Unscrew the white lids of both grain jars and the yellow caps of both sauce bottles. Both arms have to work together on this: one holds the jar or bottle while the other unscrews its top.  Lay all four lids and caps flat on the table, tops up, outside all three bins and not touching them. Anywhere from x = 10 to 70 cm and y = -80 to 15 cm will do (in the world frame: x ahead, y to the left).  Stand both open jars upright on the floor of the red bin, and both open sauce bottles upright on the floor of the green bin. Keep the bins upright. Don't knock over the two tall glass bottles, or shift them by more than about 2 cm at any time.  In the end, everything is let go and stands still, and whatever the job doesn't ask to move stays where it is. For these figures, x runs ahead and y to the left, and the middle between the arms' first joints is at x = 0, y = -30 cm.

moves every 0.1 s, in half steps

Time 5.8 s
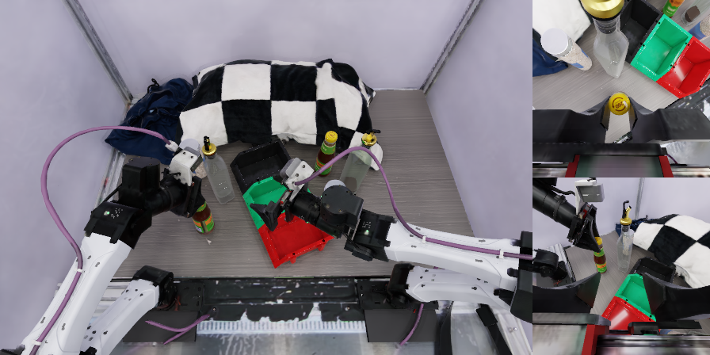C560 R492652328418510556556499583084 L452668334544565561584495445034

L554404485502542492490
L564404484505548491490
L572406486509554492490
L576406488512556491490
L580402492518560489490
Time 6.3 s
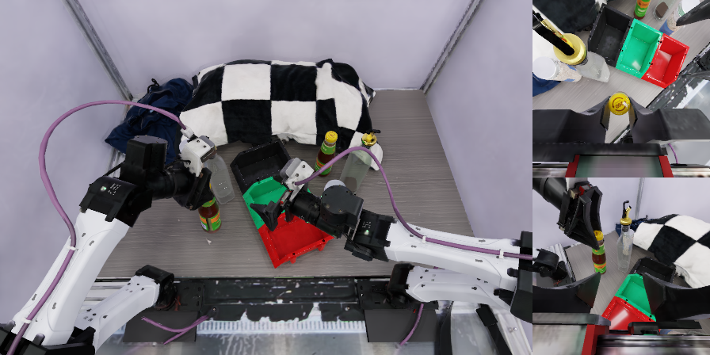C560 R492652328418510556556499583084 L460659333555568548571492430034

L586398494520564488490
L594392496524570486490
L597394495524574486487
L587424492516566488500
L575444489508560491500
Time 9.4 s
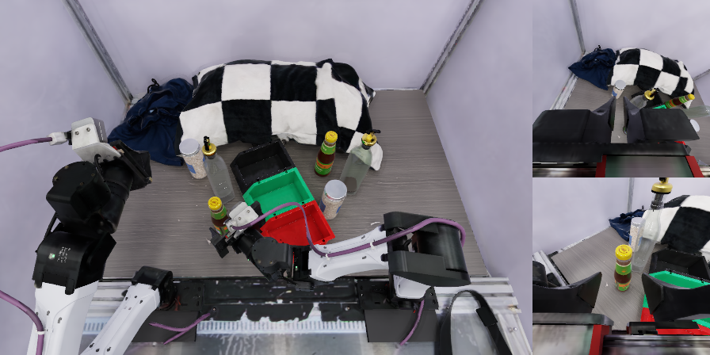C560 R468671319432508573573499568079 L430626340495521598597476510017

R503506499 L490492497503494499500
R503506499 L490492497
R501506498 L493492496
R501506498 L495492497
R501506498 L497494498
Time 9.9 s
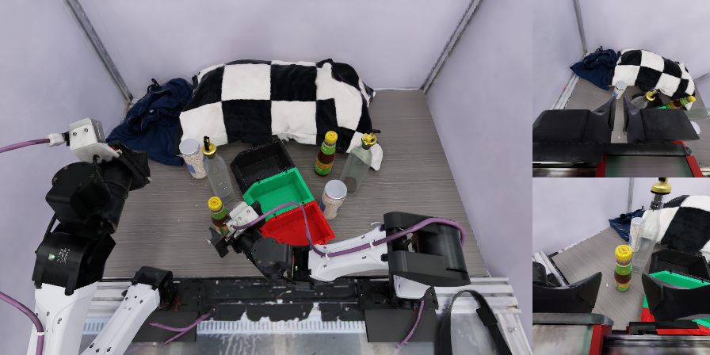C560 R468671319432508573573499568079 L429626339493520598596476512017

R501506498 L498494499
R503506499 L498494499
R503506499 L498494499
R501504498 L498496499
R503504499 L501496498
R503504499 L503496499
R501504498 L503496499
R501504498 L503496499
R503504499
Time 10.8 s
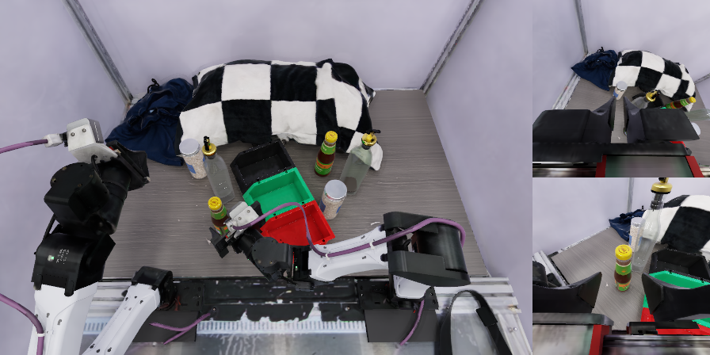C560 R468671319432508573573499568079 L428626339492520598596476513017

R503504499
hold
hold
hold
hold
hold
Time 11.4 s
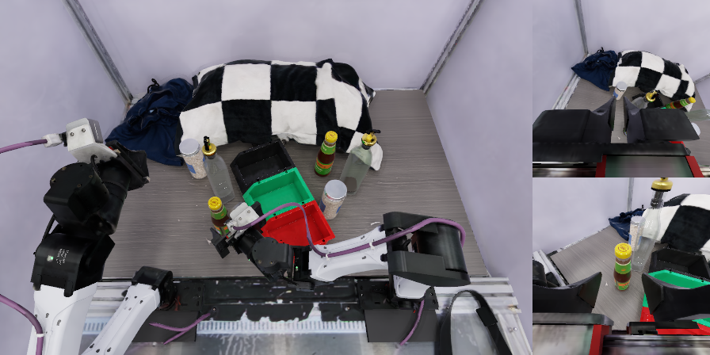C560 R468672319432509573573499568079 L428625339492519598596476513017

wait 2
R491510508501500503500
R481520517502498505500
R471544532
R462560543
R460556542502498505500
R456538537502498508500
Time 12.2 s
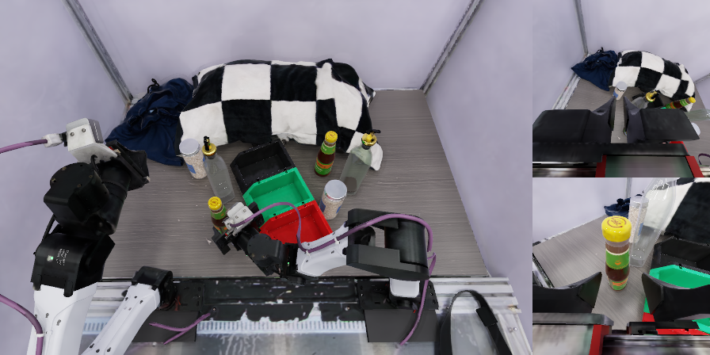C560 R466688326433514573573496568079 L428625339492519598596476513017

R456504526504498514500
R458484518505498516500
R466472511506498515491
R473470508505498512491
R477470508503500511479
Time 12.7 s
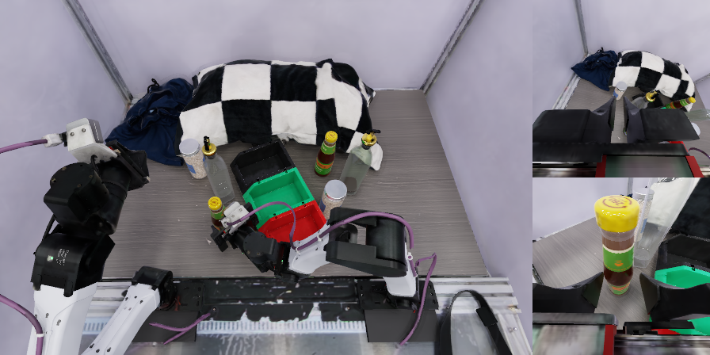C560 R463691328433513573573497568071 L428625339492519598596476513017

R479472509504500509484
R479472509504500509463
R481474510504500509472
R482474511504502509477
R481474510504502509478
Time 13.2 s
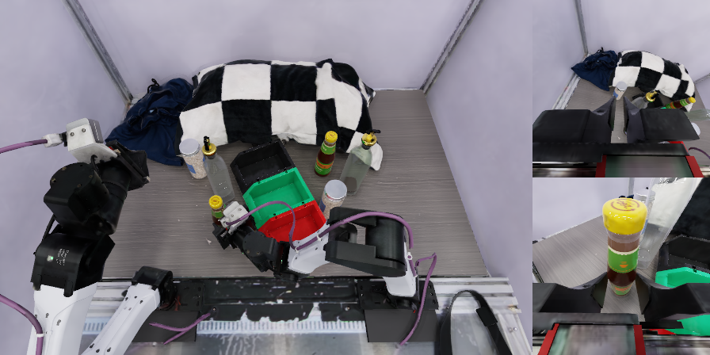C560 R463691328432513572572497569052 L428625339492519598596476513017

R483468509503502506478
R490460506503500504490
R496434503502500501490
R497406501
R500368500 L519522483478516502535
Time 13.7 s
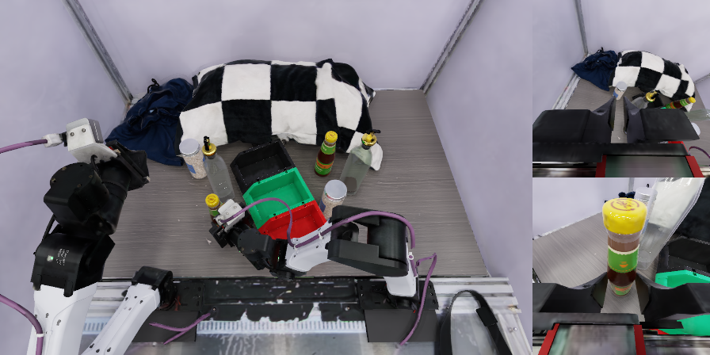C560 R462691328433518572572494569052 L428625339492520598596476513021

R497328501504500509490 L536542465457530503535
R494296506511504518490 L555552448435542502525
R494280510516506525490 L567568439418552502500
R512306507534520517490 L569576431409552499500
R533340503548534504490 L571578423403552496500
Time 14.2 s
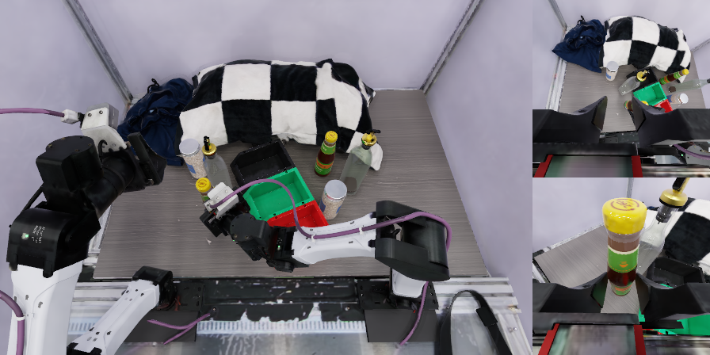C560 R462670330435515575574488566052 L438628334513550586597477499052

R548398497558548491490 L568572417402548491500
R553432488560554488490 L566562411402544486500
R546462496553556491490 L570554413403536484500
R547494506543558490490 L575548416406530484500
R542498510530548496490 L577538429426522488500
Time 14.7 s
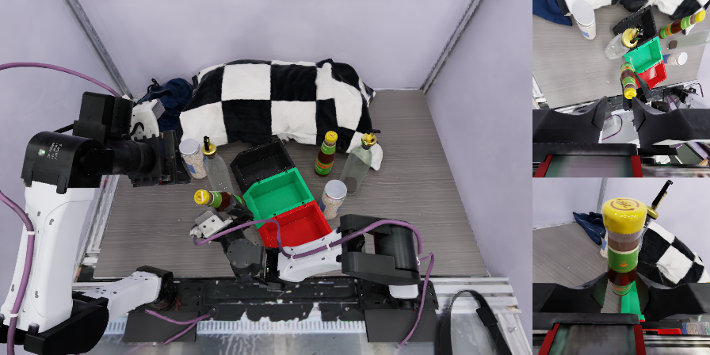C560 R466670329455500589581457541052 L448636329529582549595471492052

R531484506520538505490 L574526438450512490500
R516454500513524517490 L556516446470506492500
R504436493510512524490 L541508456482502495500
R499436490506504522490 L517508470486496497500
R496448486504500518490 L507508476488496500500
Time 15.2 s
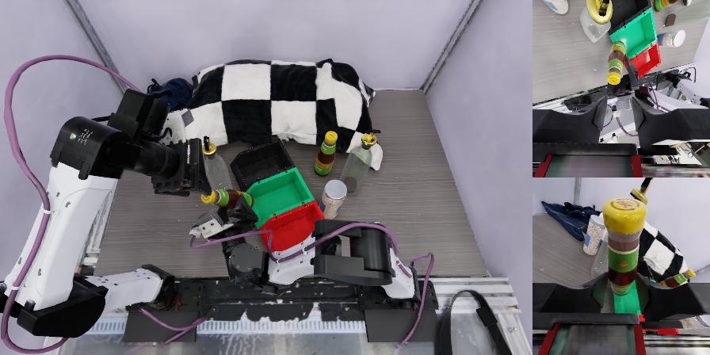C560 R471673332472494596584451522052 L460638322536588531593465490052

R492456486503496515490 L498508483490496501500
R490456485503496515490 L495510484490498501500
R489460487504494514490 L494510485492498502500
R492464489503496511490 L494510485492498502500
R498474495502496508490 L494510485492498502500
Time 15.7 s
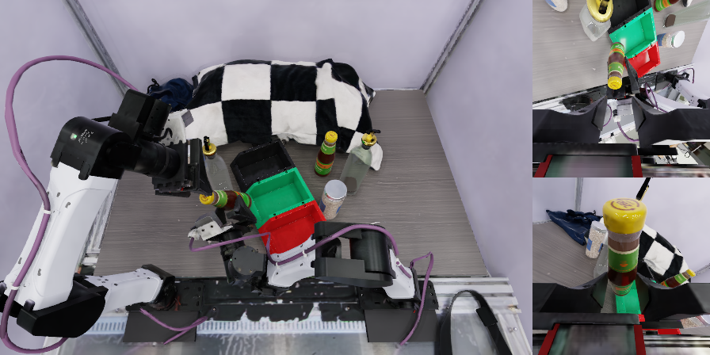C560 R470670331471491595586454522052 L460638322536588530593465492052

R500480500 L494508485492500502500
R501482503 L495508488495500502500
R501486503 L498506492
R499494502 L497504496
hold
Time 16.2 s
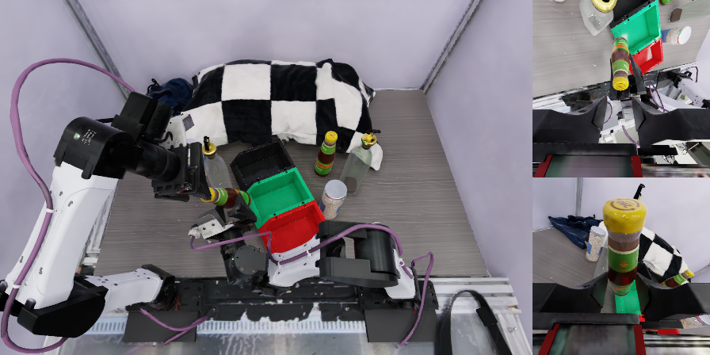C560 R470667330471490595588457522052 L460640320534590527594466493052

R497508501 L500496500
R497508501 L501496498
R498508499 L503496499
R498508499
R500508500
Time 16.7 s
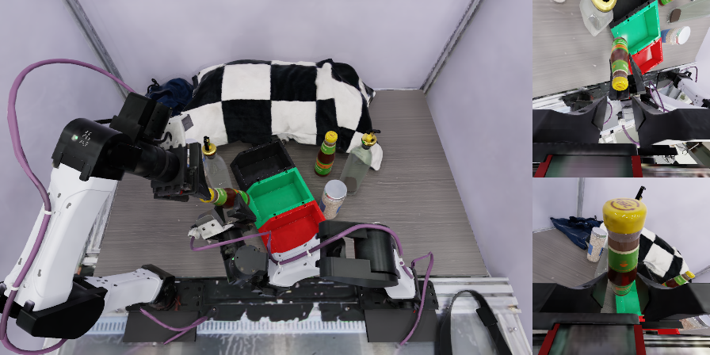C560 R470667330470490595587457523052 L460640320535590528594466493052

R500508500
R502508501
R500508500
R500508500
R500508500
R500508500
R502508501
R502508501
R501506498 L506506510505510503500
R501506498 L508516518510520506500
R501506498 L512524520516534509500
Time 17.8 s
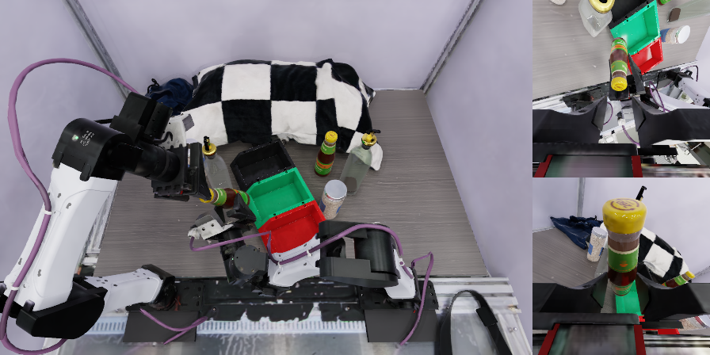C560 R470667330470490595587457523052 L460640320535589528594466491052

R502506501 L515534522520544514500
R502506501 L514532520519544515500
R502506501 L511526518519540515500
R502506501 L506518517516530512500
R500504500 L500518516512520511500
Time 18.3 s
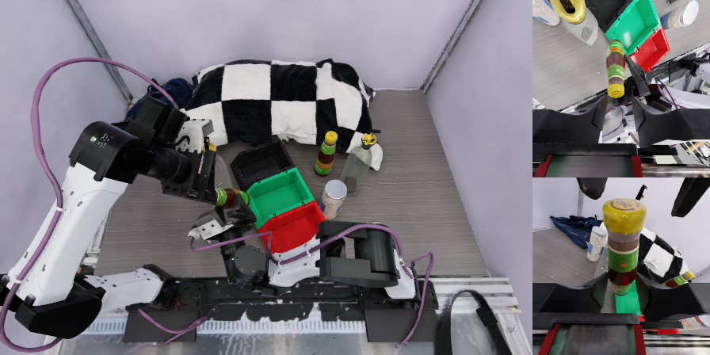C560 R470667330470490595587456523052 L463643321537589526590472468052

L498516515508512509493
L498514512507508508493
L498512512505506507495
L499512511505504507500
L499510511503504506500
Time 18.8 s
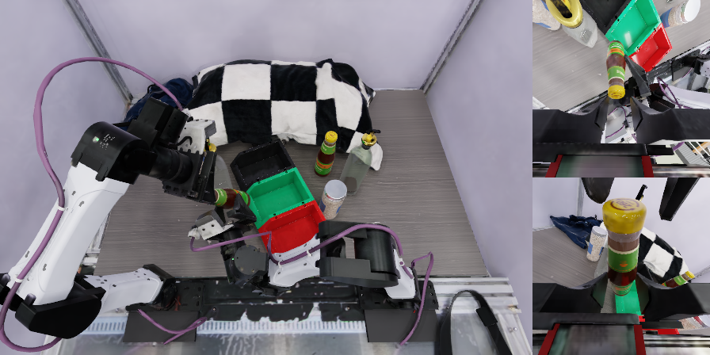C560 R470667330470490595587456523052 L463644321537589527589474464045

L499510511503504506500
L499510511503502506500
L498508508
L500506504501500503470
L499500502500500500470
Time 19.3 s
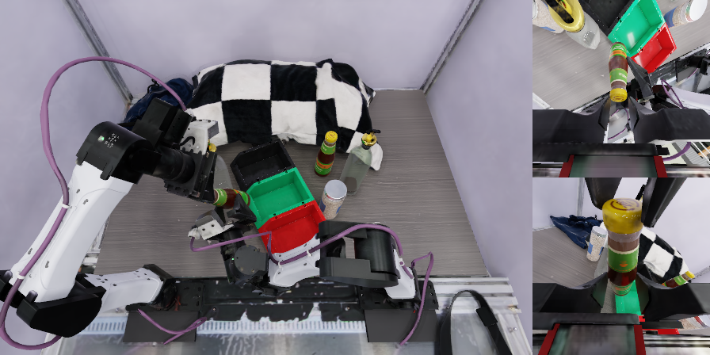C560 R470667330470490595587456523052 L462646323534590528590477462034

L500500500500500500478
L503500499499500497485
L503498499492486493485
L505498498486470488485
L505498498473438478490
L506498497463410468490
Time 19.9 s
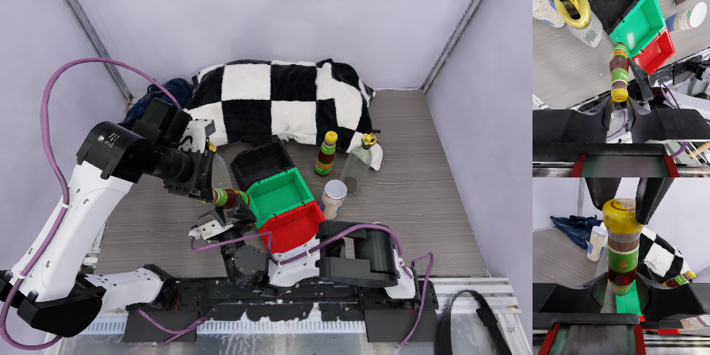C560 R470668330470490595587457523052 L462646323534590528593473474031

L504498497452384459490
L504496497446368453490
R500494500 L504492497443358450490
R502494501 L504492497443354450490
R503494499 L502492497446364453490
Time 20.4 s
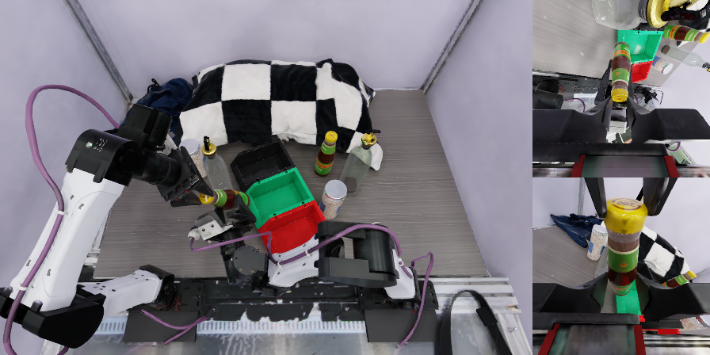C560 R470668330470491595587456523052 L461647323534590527576457549031

R503494499 L502492497451374456490
R503494499 L501492494460402466490
R502494501 L501492494469426473490
R502494501 L499492493480454482490
R500496500 L499492490486474488490
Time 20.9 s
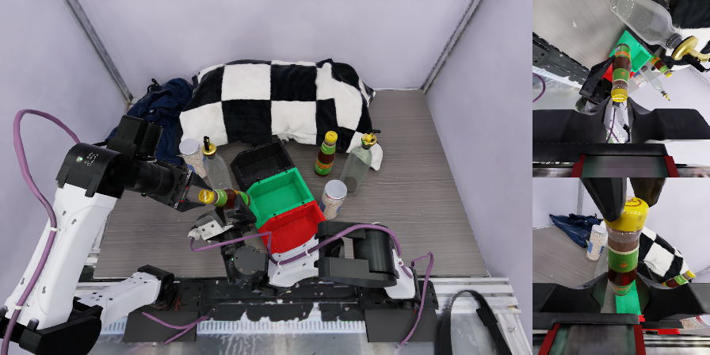C560 R470668330470490595587456523052 L461646323534590528539459583031

R500496500 L495486488491484492490
R500496500 L491478483491490495490
R500496500 L487468483493494496490
L485458482496498495490
L485462489497500496490
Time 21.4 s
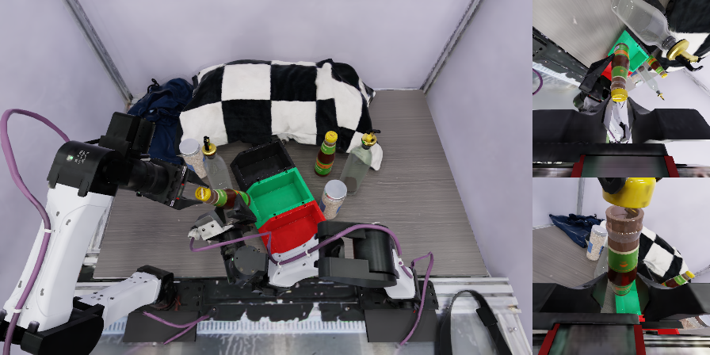C560 R470668330470490595587455523052 L460643323534589529534459585031

L489472491498504499490
L493482487
L496488486
L497490485
L497490485
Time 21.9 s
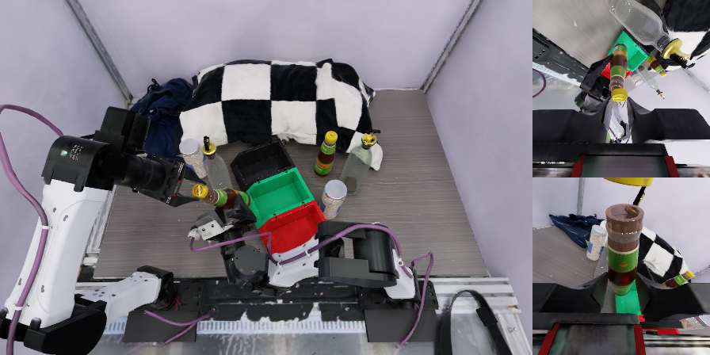C560 R470668330470490595587455523052 L459641323534590529536459584031

L499490486
L499488486
L498490487
L499494490
L499498493
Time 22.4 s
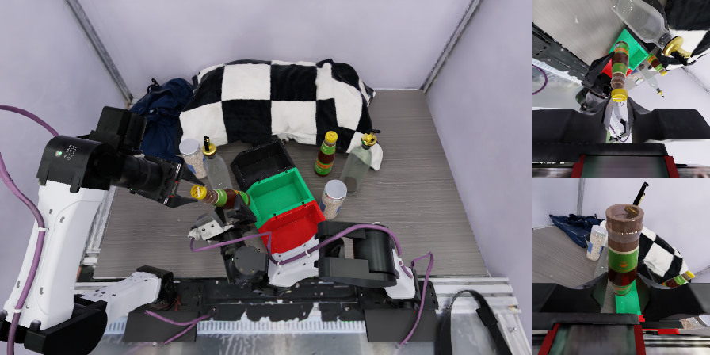C560 R470668330470490595587455523052 L458640322535590528535460585031

L502500497
hold
hold
hold
R506496506497486494490 L490488510508502502490
R513492514493470487490 L476478518514502503490
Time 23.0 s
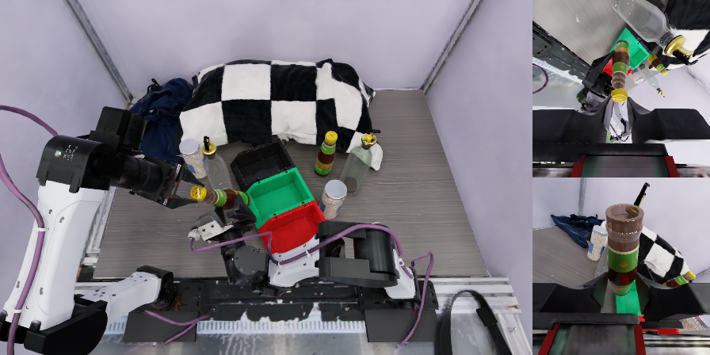C560 R470668330467491594585455526052 L458639322535589528535459584031

R530484519486458485490 L456488528521500512490
R544474532479456488490 L440506533525500521490
R554476535467456497490 L437560526515508531490
R556490531461456501490 L432602523506514542490
R563504526446456506490 L438648516492524546490
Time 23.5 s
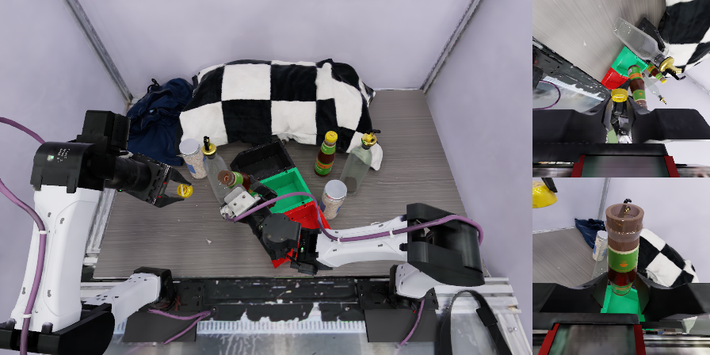C560 R480657337443501582575460553052 L449646324526591532541460582031

R570510523437458510490 L445668517484532548490
R572512527430466518490 L452678516479536546490
R571512529432474523490 L455682518478538543490
R548532525444486521490 L460686519478538538490
R525548521461492517490 L465686517483538534490
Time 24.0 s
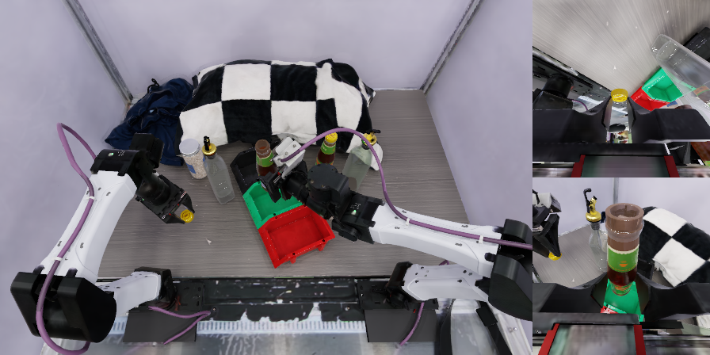C560 R496655344430520569569491572052 L442680323510599507563488576031

R502554513477498512490 L472674517490532526490
R493552512488500509490 L479664516495524520490
R488544516496504507490 L484632516504516514490
R489534528504508509490 L488604514506510510490
R489524533508512511490 L490570510508506509490
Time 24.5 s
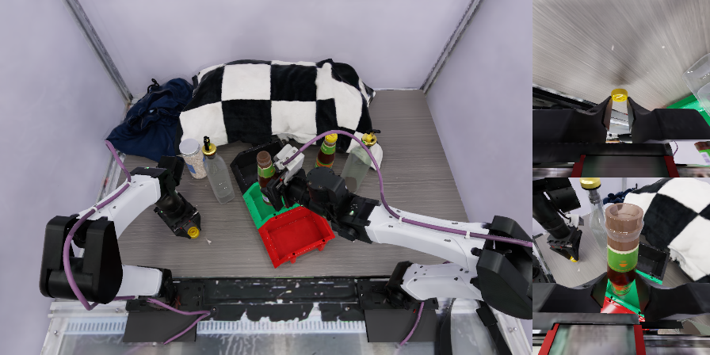C560 R496667342427528562564499577052 L440706322504600498572499569031

R490518534510512515490 L488550505505504507490
R488520534512512516490 L489534499502504508490
R485524535512512516490 L489524496501502507490
R484542537512512516490 L490518494500502509490
R482558536512512516490 L490516490498502508490
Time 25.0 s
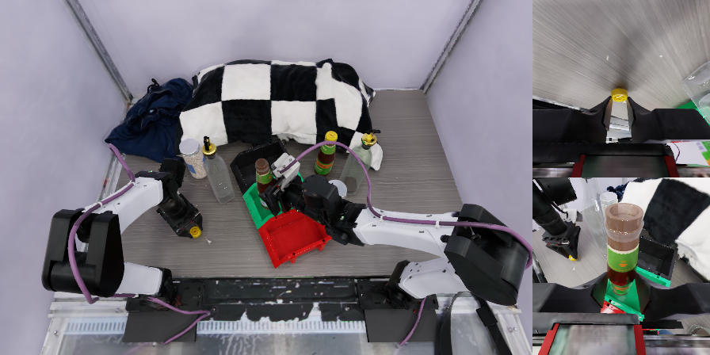C560 R494677343427528562564500576052 L440709324504600501573497569031

R486560533511512513490 L489516487498502508490
R488556530509512512490 L487516486497502510490
R491530527511512513490 L489512487496502507490
R491510527513512514490 L492506493497502505490
R498500524509512512490 L497502498
